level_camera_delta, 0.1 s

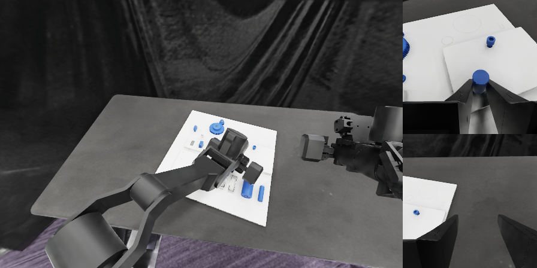R 336 382 274, 12 66 74, 99 0 -16, 46. L 127 518 325, 48 65 59, 77 1 -64, 13. Camera 555, -1 77 64, 100 1 0

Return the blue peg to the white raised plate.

R500500500500500500501 L500500500500500500517
